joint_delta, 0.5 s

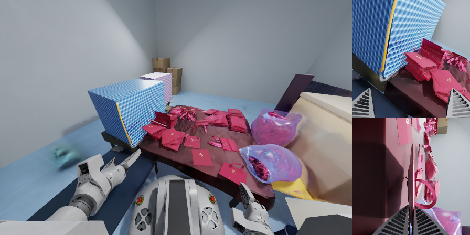R joints -135 -29 -13 -122 -56 -37 -33, 136 -353 66, 92 -28 -26, 25 -8 97, 4. L joints 142 -16 -10 -167 -18 32 -11, 204 253 234, 92 -2 -39, 12 -94 32, 119. Base. Camera -115 25 661, 85 -3 -53, -2 -100 2

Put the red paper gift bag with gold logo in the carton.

R449500527425491473512496 L500500500500500500500499 B500500500
